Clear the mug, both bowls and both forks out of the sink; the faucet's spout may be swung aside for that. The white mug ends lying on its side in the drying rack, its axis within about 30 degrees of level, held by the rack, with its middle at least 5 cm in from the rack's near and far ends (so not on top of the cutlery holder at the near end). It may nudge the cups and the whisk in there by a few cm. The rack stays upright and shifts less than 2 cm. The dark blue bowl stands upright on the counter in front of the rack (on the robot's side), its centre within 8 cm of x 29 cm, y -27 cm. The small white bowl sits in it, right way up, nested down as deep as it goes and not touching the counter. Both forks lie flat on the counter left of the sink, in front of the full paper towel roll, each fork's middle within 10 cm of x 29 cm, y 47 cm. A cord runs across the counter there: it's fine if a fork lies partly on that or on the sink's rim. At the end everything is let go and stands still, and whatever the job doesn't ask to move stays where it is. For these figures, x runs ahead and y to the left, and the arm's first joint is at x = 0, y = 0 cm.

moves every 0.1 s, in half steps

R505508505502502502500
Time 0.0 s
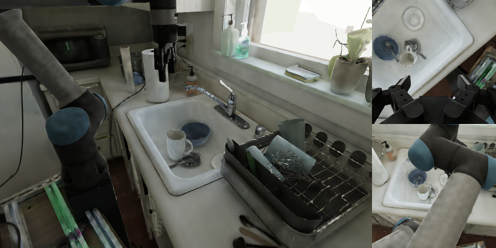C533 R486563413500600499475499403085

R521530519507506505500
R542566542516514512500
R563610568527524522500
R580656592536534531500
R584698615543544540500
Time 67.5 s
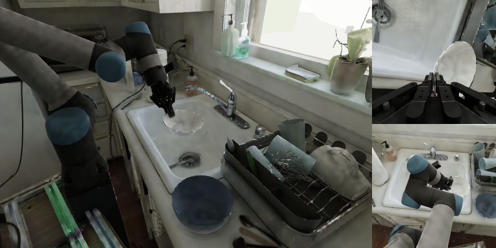C533 R486592402535586464565450443005

R390488452498506502495
R411496461
R435500473
R460500482
R477502489
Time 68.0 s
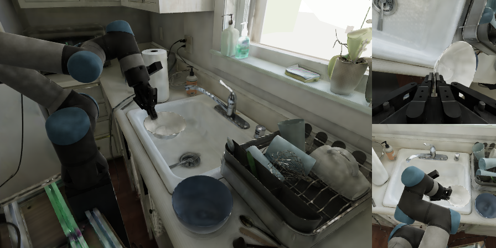C533 R473591397534586462564450442005

R489502494
R494502497
hold
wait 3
R505502497
R520506489501502504495
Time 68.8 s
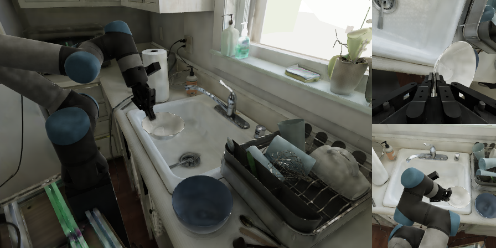C533 R472591396533586462564450442005

R542512474505504507495
R569520453508506511495
R593526429512508514495
R613532401514510512495
R623536372517510510495
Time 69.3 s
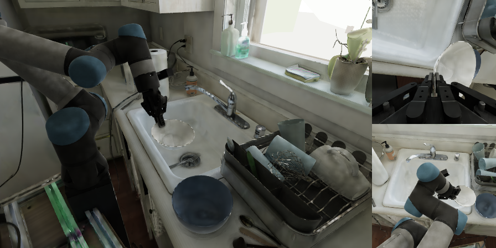C533 R482595388527590465565456438005

R625538346517508508495
R618538327518508505495
R603536315516506500495
R583534318512506498495
R562528335511504495495
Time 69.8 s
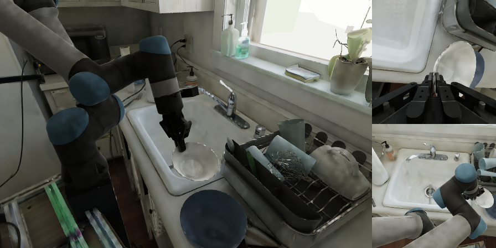C533 R499601363523593472564464432005

R543520371507504497495
R527512413
R518506448
R510502473
R508498487
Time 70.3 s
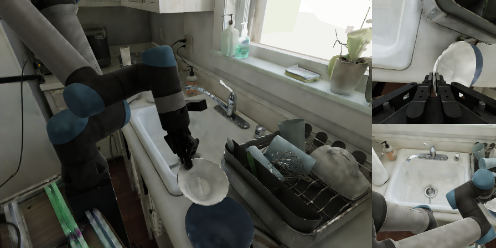C533 R502603351523594473563465430005

R507498493
R507496495
R505496497
R504498499
hold
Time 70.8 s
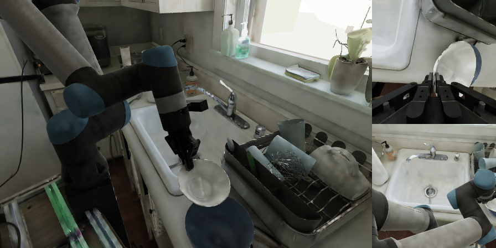C533 R503603350523594473562465430005

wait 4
R519502468
R552508402
R567514368
R559512381
R541510413
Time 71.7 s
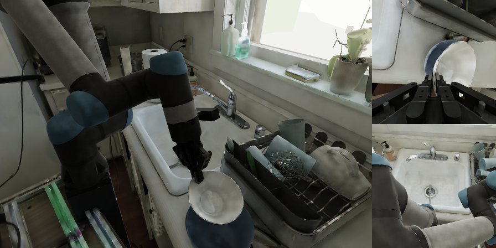C533 R510604338523594473562465430005

R524508449
R512504473
R506502487
R501500494
hold
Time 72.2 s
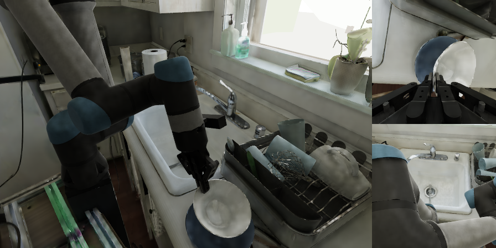C533 R512605333523594473562465430005

hold
R497500504
R497500504
R497500504
R497500504
R499500504
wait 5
R500512498
R500524498
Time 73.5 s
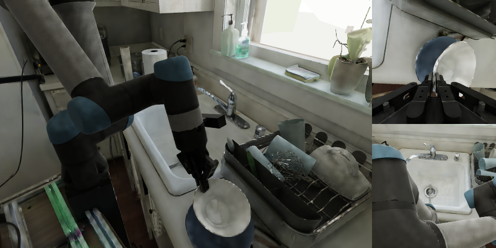C533 R512605333523594473562465430005

R500536498
R500544498
R500548498
R500550498
R500552498
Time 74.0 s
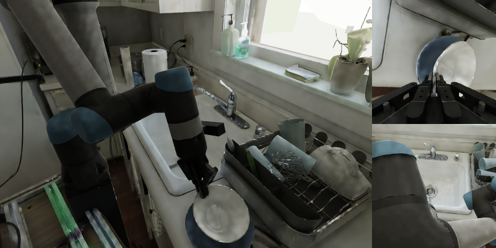C533 R512611333523594473562465430005

R500550498
R500550498
R500550498
R500548498
R500540498
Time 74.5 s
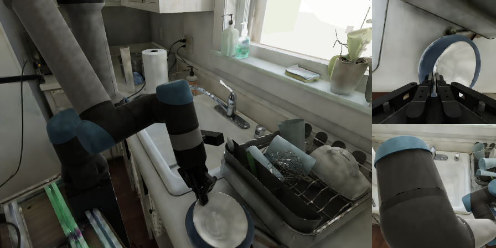C533 R512618333523594473562465430005

R500534498
R500524498500500500514
R500516498500500500510
R500510498500500500510
R500506500500500500510
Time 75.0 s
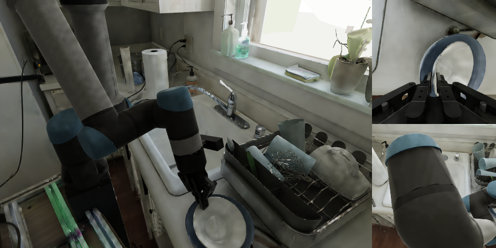C533 R512621333523593473562464430013

R500504500500500500506
hold
hold
hold
hold
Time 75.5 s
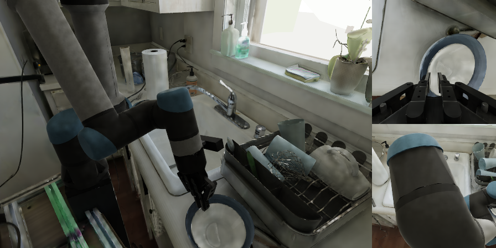C533 R512622333523593473562465430015

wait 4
R498488502
R495476505502500500500
R493466509504502503500
R493456509
R492452511506502503500
R495454509
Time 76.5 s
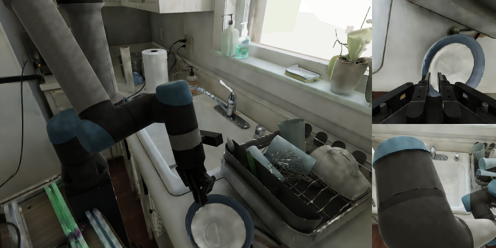C533 R511617334522594475562467429015

R496464512507504505505
R498476512509506507505
R498484512513508510505
R498490512513508510505
R501494510513508510500
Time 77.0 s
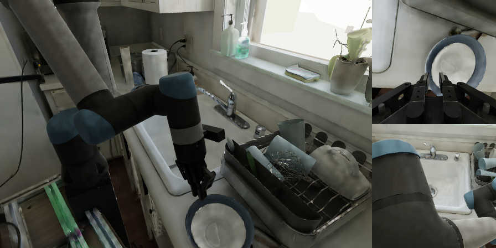C533 R510615336517596480562474426019

R501494510511506508500
R501496508509506507500
R501496508509506507500
R501496508509506507500
R501498508511506508500
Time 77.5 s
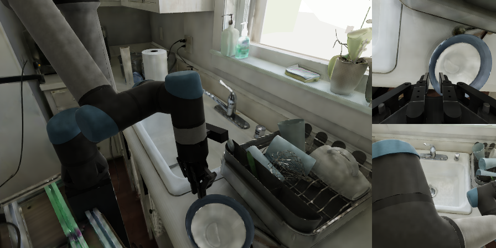C533 R510614338512598484560480422019

R501498508511506508500
R501500508511506508500
R501500508511506508500
R501500508511506508500
R501500508511506508500
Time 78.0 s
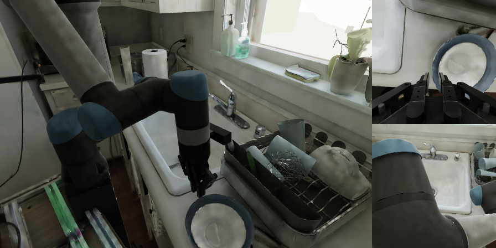C533 R509614339507599490558487420019

R501498508509504505500
R501498506507504505500
R501498504
hold
hold
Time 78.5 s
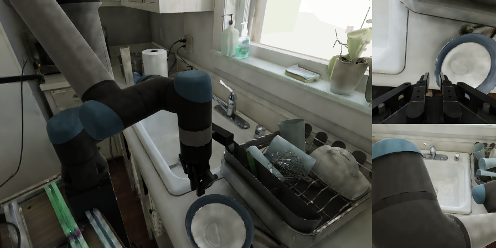C533 R509614340505600493557492418019

hold
hold
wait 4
R502512498
R502524498498498498500
R503536496
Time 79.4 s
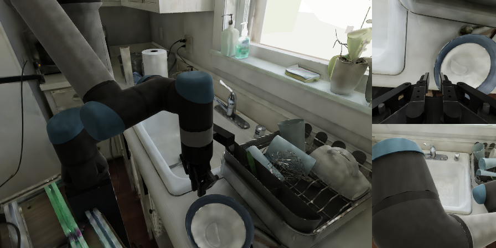C533 R510615340505600493557492418019

R503544496
R501548496496500497500
R500546498
R498540498
R498534498
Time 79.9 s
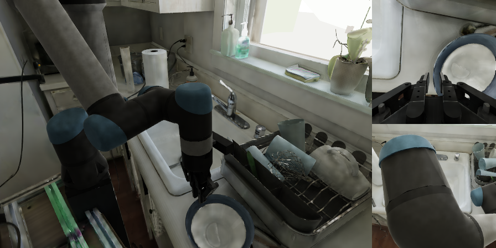C533 R510621339506599492557490418019

R498524500500500500481
R498516500500500500481
R498510500500500500481
R498506500
R498504500500500500488
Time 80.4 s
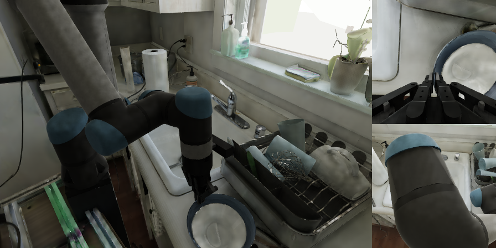C533 R511623339506599492557489418004

R496504501
R496504501
R496504501
R496504501
R496504501
R496504501
R496504501
R490502513
R485502522
R479500533
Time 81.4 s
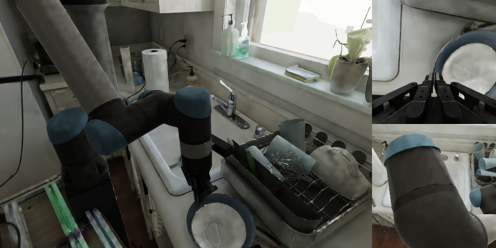C533 R510624340507599491557489419004

R478498537
R476498541
R476498543
R474498543
R473498545
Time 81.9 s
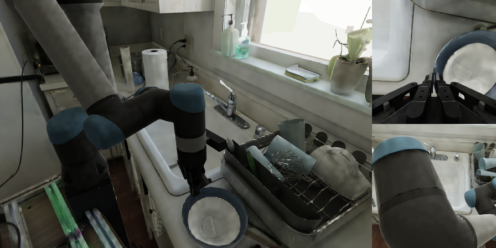C533 R507623346506599492557490418004

R476498539
R476500539
R476500541
R476500541
R476500539
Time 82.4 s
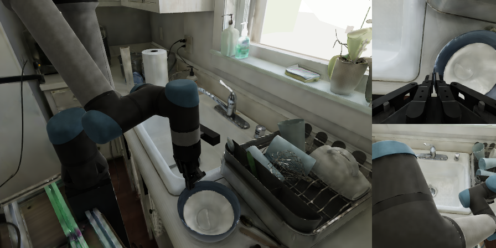C533 R504623351506599492557490418004

R478502537
R479504535
R484504528
R487504518500500502520
R490502513500500502520
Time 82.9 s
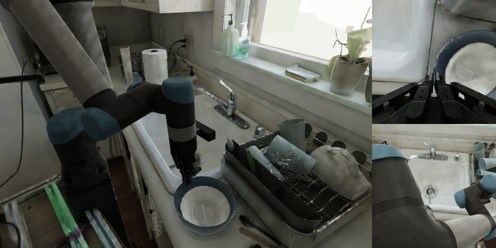C533 R502624356506599492557489418004

R493502507500500502520
R493502505500500502520
R495500503500500500514
hold
hold
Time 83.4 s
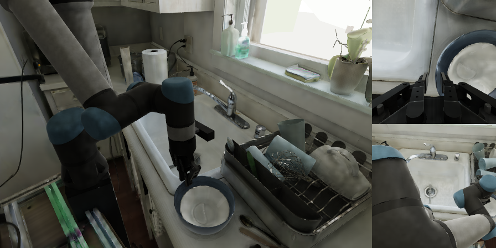C533 R501624357506599492557490419024

hold
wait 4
R500488500
R500476502
R500466502
R500458502
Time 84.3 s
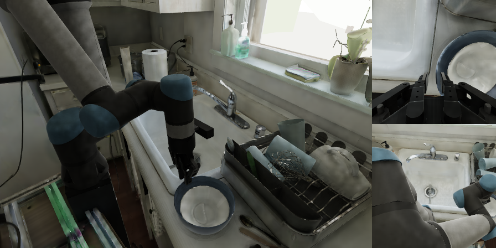C533 R501622357506599492557490418024

R499452504
R499450504
R499458504
R500470502
R500480502
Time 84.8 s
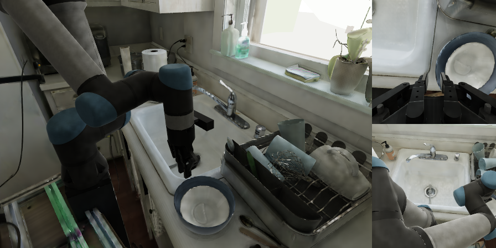C533 R500616357506599492557490418024

R500488500
R502494500
R502496500
hold
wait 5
R502500512
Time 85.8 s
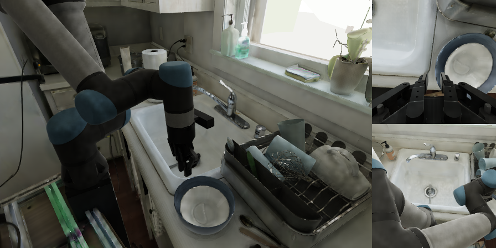C533 R500614357506599492557490419024

R509502548502502500500
R516504599504502501500
R516504656508504501500
R509506703510504503500
R495508734512504504500
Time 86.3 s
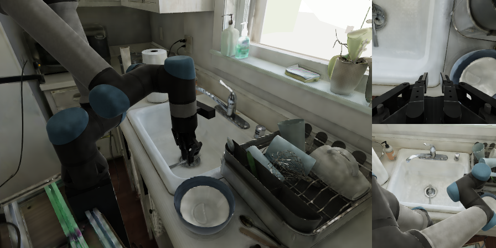C533 R503615374506600494556492418024

R478508737509504505500
R467508717509504505500
R463508671505504505500
R472506613503504505500
R480506566
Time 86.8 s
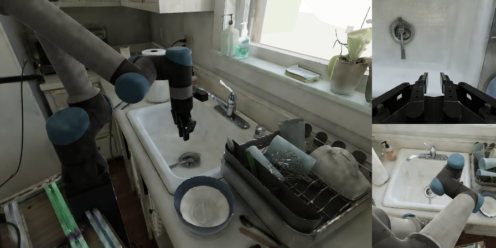C533 R499615403504600498554496416024

R489504535
R493504517
R497504508
R497504504
hold
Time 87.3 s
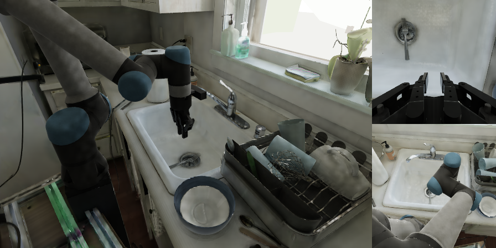C533 R498616406503600498554496416024

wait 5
R504504503
R512516512
R526536528
R541560550502498502500
R554590572
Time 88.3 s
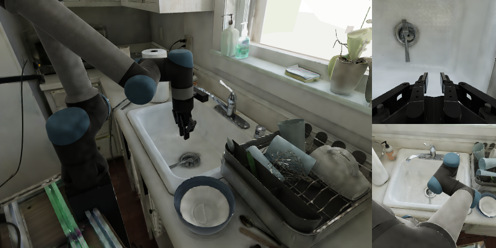C533 R500620409502600498554497416024

R559620595501498504500
R556650615501500506500
R544676632499500506500
R526698641499500506500
R506712644499500506500
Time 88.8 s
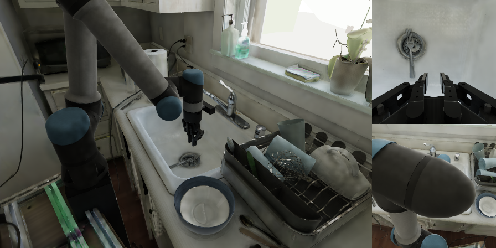C533 R508642426499600498554499416024

R486716639499500506500
R468710627497500506500
R456694609
R453664588497500504500
R461624563
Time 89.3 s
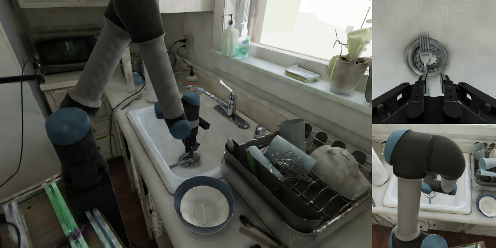C533 R504672444496600497554500416024

R472580540
R482546524
R492524513
R497510508
R499504504
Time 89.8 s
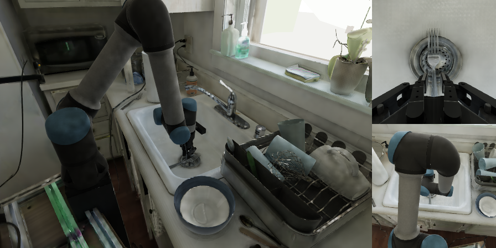C533 R501680448496600497554500416024

hold
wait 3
R500510498
R498520498
R499530496500498500500
R497534495
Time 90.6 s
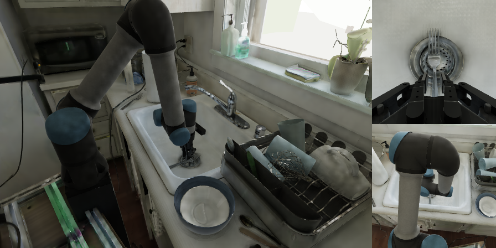C533 R501682448496600497555500416024

R497532495
R499530496
R499526496
R500520498
R500514498
